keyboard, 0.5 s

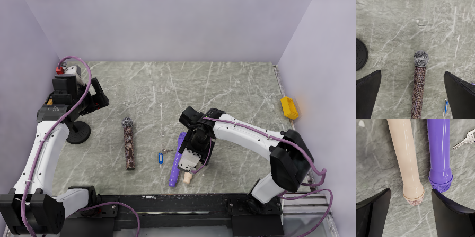R 92 864 387, -17 98 -6, -91 -13 39, 58. L -283 730 497, 3 65 76, 93 -30 22, 87. Camera 964, 2 86 51, 100 -3 0

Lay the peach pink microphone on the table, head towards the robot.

R> a1 f1 q1 x1
